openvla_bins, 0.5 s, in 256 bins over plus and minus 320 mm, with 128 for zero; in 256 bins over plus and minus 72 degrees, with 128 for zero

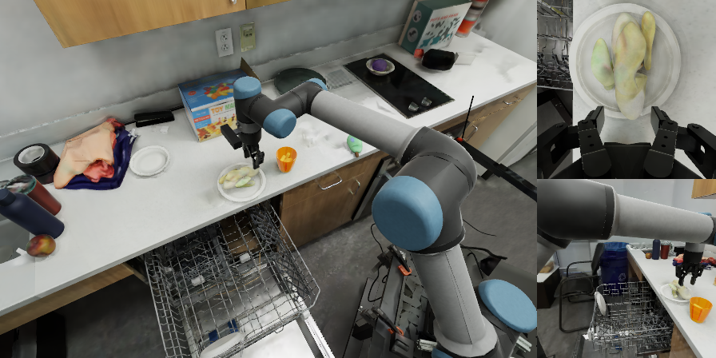R -60 -68 941, -1 61 79, -54 -67 52, 53. Camera 810, 0 -60 -80

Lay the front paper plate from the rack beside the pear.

127 174 105 113 116 126 159
